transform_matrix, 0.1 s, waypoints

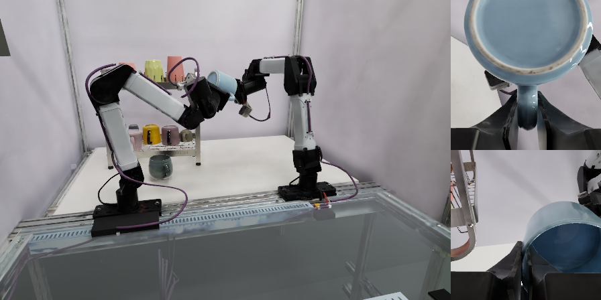R 310 -55 345, -16 95 -28, -99 -17 -1, 5. L 203 -46 336, 92 -33 22, -35 -43 83, 16. Camera -824 188 469, 92 -22 -31, -23 -97 0
right matrix: 0.058 -0.986 -0.156 0.310 -0.275 -0.166 0.947 -0.055 -0.960 -0.012 -0.281 0.345; gripper: 0.005
left matrix: 0.179 -0.354 0.918 0.203 0.843 -0.426 -0.328 -0.046 0.507 0.833 0.222 0.336; gripper: 0.016

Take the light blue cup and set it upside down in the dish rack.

right matrix: 0.067 -0.986 -0.153 0.310 -0.298 -0.166 0.940 -0.054 -0.952 -0.018 -0.305 0.338; gripper: 0.028
left matrix: 0.204 -0.396 0.895 0.195 0.851 -0.379 -0.362 -0.052 0.483 0.836 0.260 0.347; gripper: 0.000
